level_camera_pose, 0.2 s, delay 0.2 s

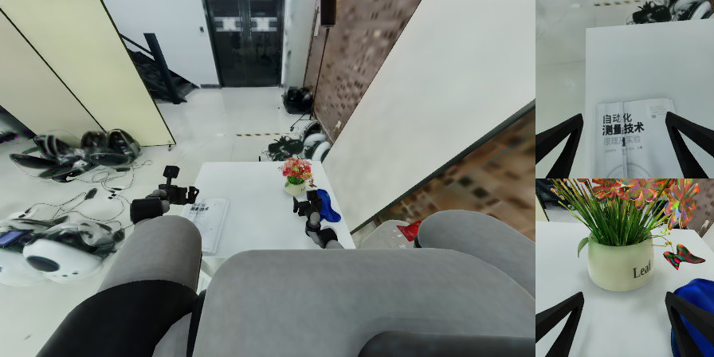R 177 613 460, -16 23 96, 99 -1 17, 88. L -345 492 406, 8 63 77, 99 0 -10, 89. Base. Camera 661, 0 72 70, 100 0 0
R544653365484523596599499517088 L414623351508563577599500490089 B500500500

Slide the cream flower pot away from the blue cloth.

R541657375491518598600500509089 L414623351508563577599500489090
